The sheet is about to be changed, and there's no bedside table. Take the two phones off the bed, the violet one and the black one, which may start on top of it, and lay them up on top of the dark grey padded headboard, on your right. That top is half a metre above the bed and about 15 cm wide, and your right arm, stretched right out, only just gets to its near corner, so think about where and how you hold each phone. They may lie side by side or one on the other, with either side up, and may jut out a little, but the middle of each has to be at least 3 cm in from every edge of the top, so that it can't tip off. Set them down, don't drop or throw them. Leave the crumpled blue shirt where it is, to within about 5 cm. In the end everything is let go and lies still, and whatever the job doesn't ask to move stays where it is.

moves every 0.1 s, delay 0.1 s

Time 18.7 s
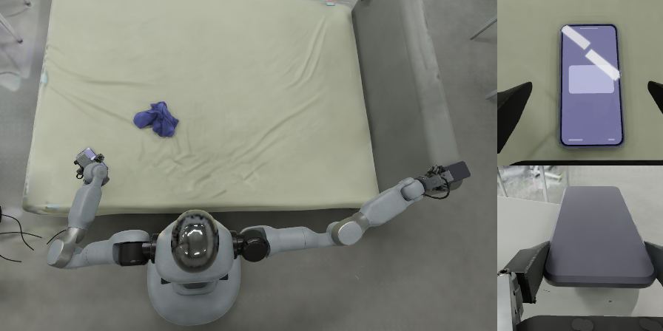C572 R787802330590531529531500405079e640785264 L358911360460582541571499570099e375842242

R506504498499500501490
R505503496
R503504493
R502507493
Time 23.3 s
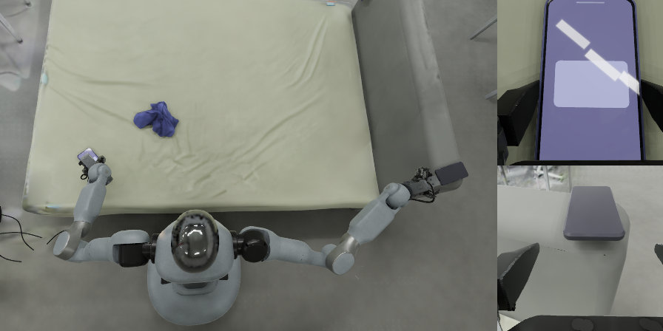C572 R765799326590531532534500406098e638803237 L357930363461583540572500569083e376844248

R459499535500487499500 L508455509503510501490
R449498544501484499500 L516446511505514501490
R445500547500483499500e495498482 L524446509505517501490
R442500549500483499500e496493484 L536452507504519501490
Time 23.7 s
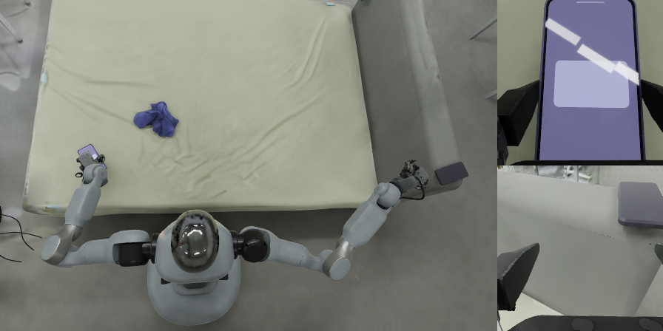C572 R746799341582530549552500414098e636805232 L362913365468581550583499555083e370833244

R442500547500483499500 L542456507505520501490e480456496
R441501544500482499500 L548461505505521500490e482455498
R440503541499481499500 L549464504505521501490
R438506537499481500500 L552467503505520500490
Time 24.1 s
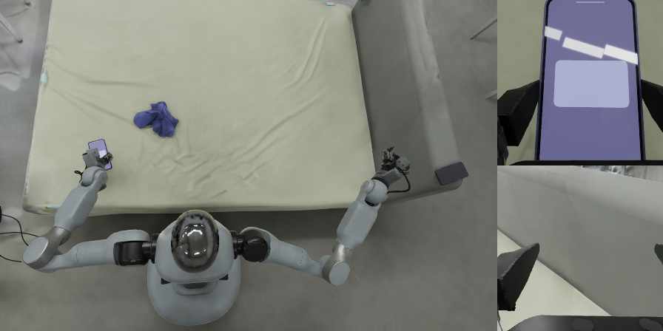C572 R723799357567529568571499430098e635804227 L379898367483578561595498530083e363817242

R437507535499481500500e497490487 L552468503505520500490
R435509532498480500500e497486487 L551468503505521500490
R434509529498479499500 L552470503505521500490
R434509525498479500500 L552471503505520500490
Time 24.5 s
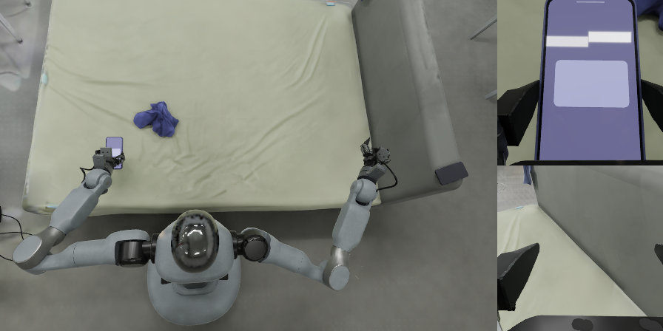C572 R696801369546530584588498452098e634802223 L398888369501574567600497501083e361808242

R433511523498479500500 L554472502504520499490
R432512520497479500500 L554472502504520499490
R432514518497479501500e500485495 L553473502505520499490e501505506
R432515515497478501500e501483497 L554474502505521498490e502509508
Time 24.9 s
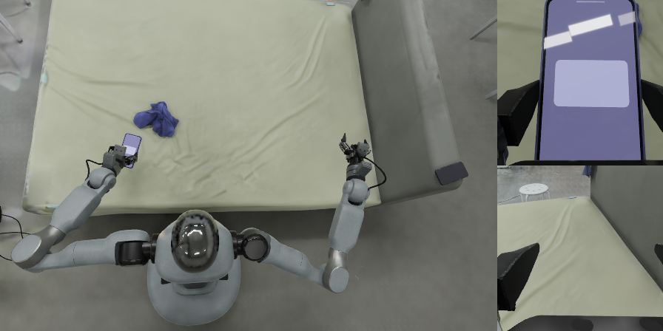C572 R669805376519533593598498481098e633800221 L419879370521571567596497473083e361808244

R432515513497478500500 L553474502505521498490
R431515512497478499500 L553474502505520497490
R429515511497477499500 L554475501504520497490
R429517508496476499500 L553476502504520497490
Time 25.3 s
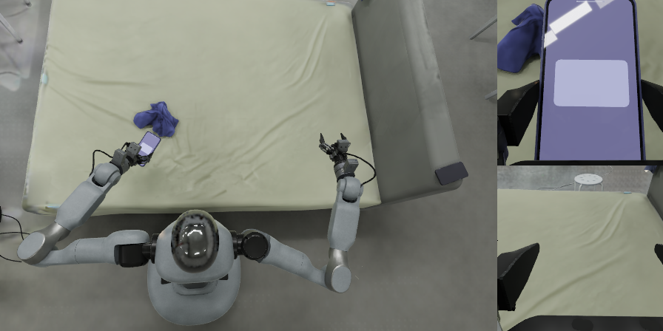C572 R641810380490536593599497512098e634796222 L441871370543567561584496445083e362815249

R430516506496476499500 L551476503504519497490e507516529
R430516504496476498500 L550478503504519497490e507511533
R430517502497476498500 L550479503504520498490
R429517500496476498500 L550480502503520497490
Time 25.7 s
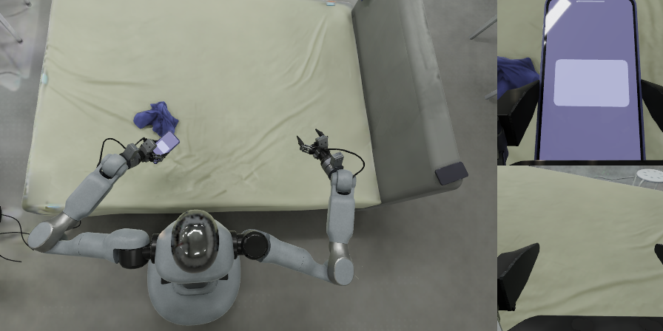C572 R613816380460541582589496545098e637793229 L462864371561563548565496424083e366823262

R430518498496475498500 L551480502503520496490
R429517497496474497500 L550481503503520496490e517504545
R433519495496475497500 L551482503503521496490e519499548
R433517494496475497500 L549483504503520497490
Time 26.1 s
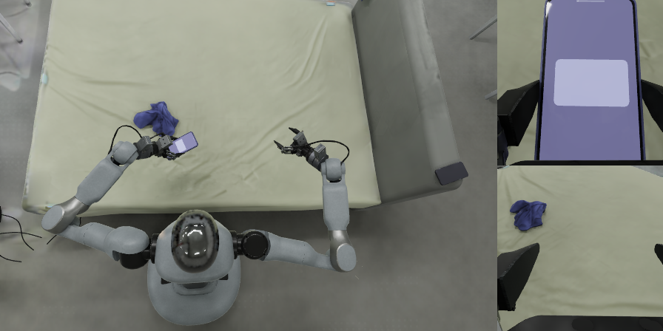C572 R584822377436547561567495574098e639791243 L483857371576558529539495408083e374829279

R433518493496475497500 L550483503502520496490
R432517493497475496500 L550483503502520496490
R433518492496475496500 L549483504502520496490
R441516493496478497500 L542485504502517497490
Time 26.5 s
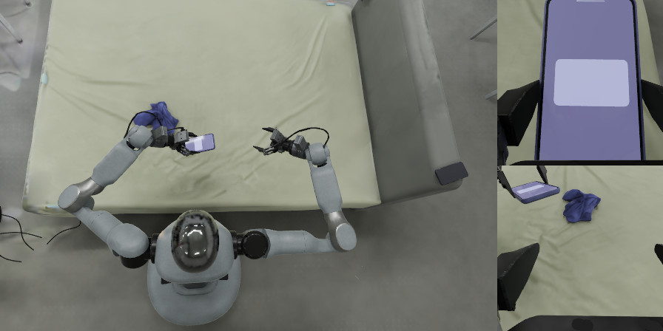C572 R557828373422553533537496593098e640789261 L505851372584553505509496400083e385829298

R450514494497481498500 L534488505502514497490e528489535
R464511496498486498500 L523491504501510498490e520489524
R472509497498490498500 L517493503501507499490
R484506498499494499500 L510495503501504499490
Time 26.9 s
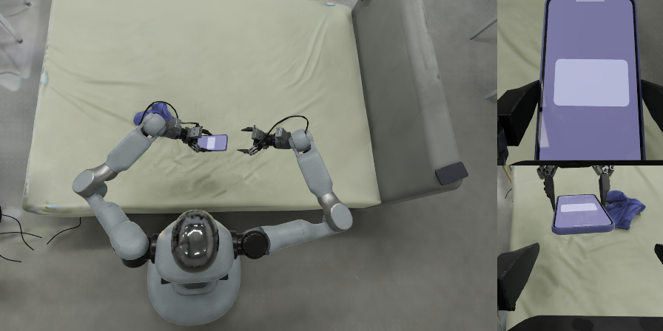C572 R541832370419556515517498599098e637787276 L516848373586551493493497400083e394827310

R489505498499496500500 L507496502501503499490
R496504500 L502497502
R498503500 L500496501
R500502500 L499496500
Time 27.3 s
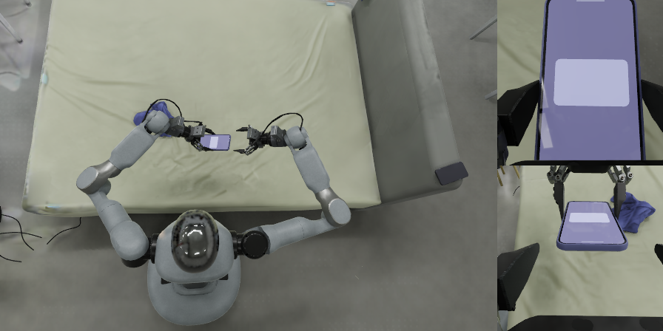C572 R539833370418556512514498599098e636787280 L518848373586551491491497400083e397826313

R500502499 L499496500
R499502499 L499496500
L499496500
L500497500
hold
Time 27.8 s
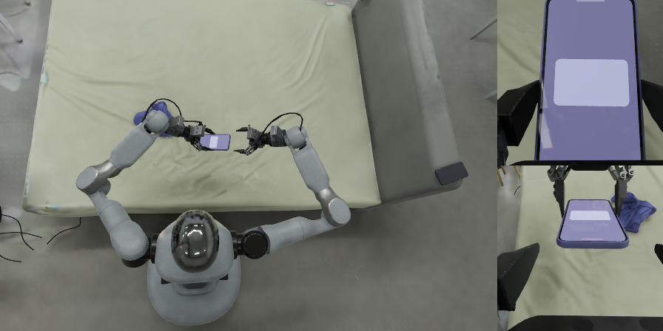C572 R538833370418557512513498599098e636787280 L518848373586551491491498400083e397826313

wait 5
R493507500
R487514501
R476523501
R470526502
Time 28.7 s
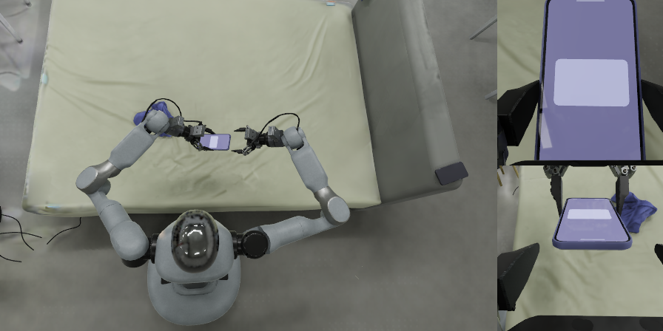C572 R534838371418556513514498599098e635788282 L518847373586550491490498400083e397826313

R473522500
R480515500
R488508501
R491505499
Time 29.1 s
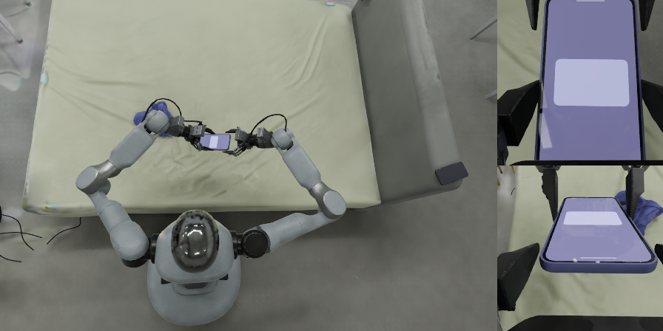C572 R525845371418556512513499599098e633789287 L518847373586550491490498400083e397826313

R496502500500500499463
R498500499500500499463
R499499500500500500471
R499499499500500500479
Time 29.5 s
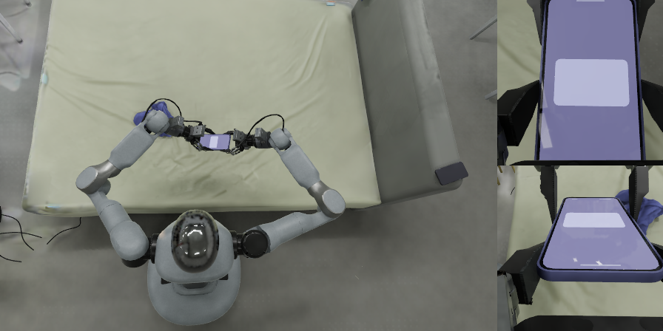C572 R525846371419557512513499599083e633789288 L518847373586550491490498400083e397826313

R499499499500500500479
R499499499500500500479
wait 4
L500500501500500500516
L500500500500500500516
L500500500500500500514
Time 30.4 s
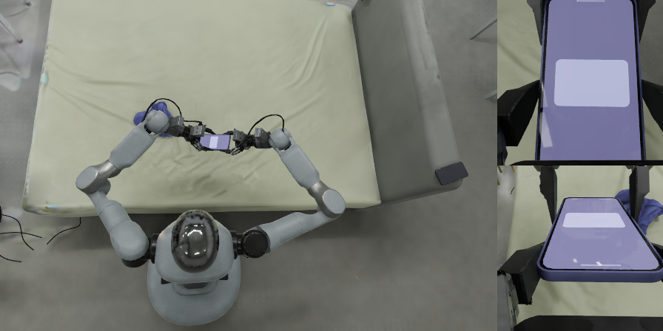C572 R524846370419557511513499599083e633789288 L518847374586550491491499400094e397826313

R501499502 L500502499500500500505
R501499502 L500503498
R501499502 L499503498
R501499502
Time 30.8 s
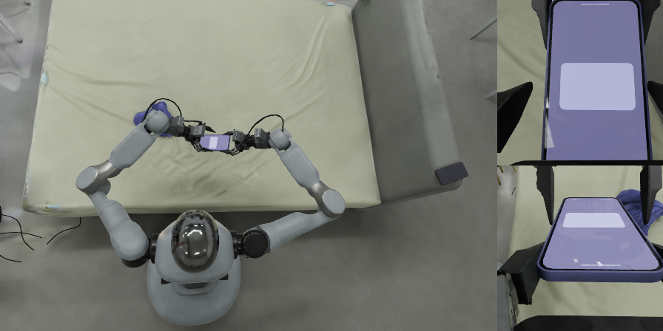C572 R524846370419557511513499599083e633789287 L518847373586550491491499400098e396826312

R510493500 L492497501
R519487498 L485492502
R537481501502506501490 L473484505
R549479503502511501490 L466479505
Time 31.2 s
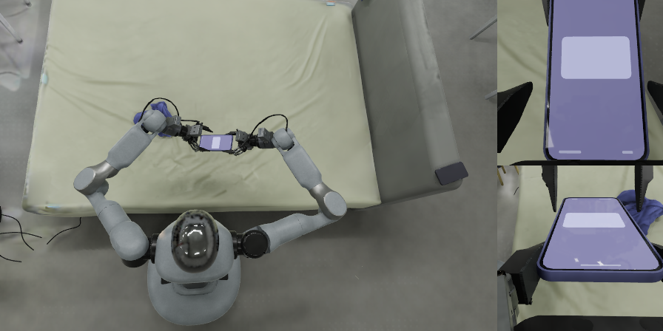C572 R531841370418556513515499599083e635789281 L512845373586550490490498401098e392824310

R560478504502516502490 L456482502500496500500
R562477504503519503490 L451487498500493500500
R566479506504522503490 L449495491500491500500
R566480506504523503490 L451498487500490500500
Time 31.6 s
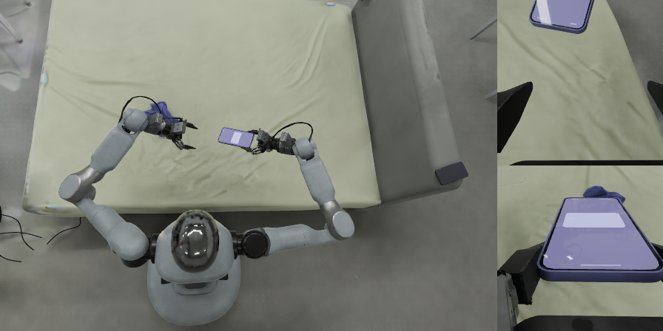C572 R557833374423553536541497591083e639789262 L492839373587550498499498400098e381820299

R566480506503523503490 L451502483500490500500
R567480506503523503490 L452503483501490500500
R567480505504523503490 L452505482501489501500
R567481504504524503490 L452505481500488501500
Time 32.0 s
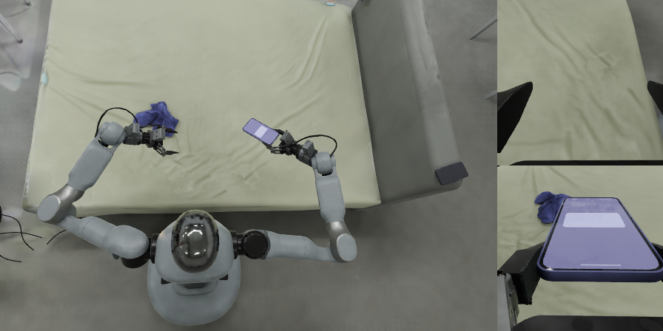C572 R584825378437547562569496573083e639790242 L472840366585550513516499401098e368816278

R567481501504523503490 L459505483500490500500
R566481499504522502490 L465505485500492500500
R568481497504523501490e490513470 L474504489500494500500
R568480495504523501490e490513473 L480503493500495500500
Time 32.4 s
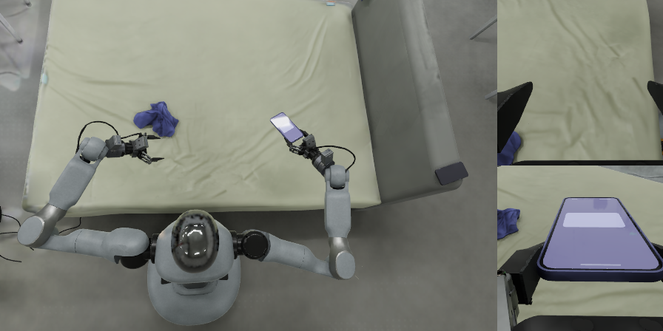C572 R612818379460542581589496546083e637793229 L456842360583550524528499404098e361807260

R566480491505521502490 L489502495
R566481489504521501490 L492501496
R569481488504521500490 L497500498
R568480487504521500490
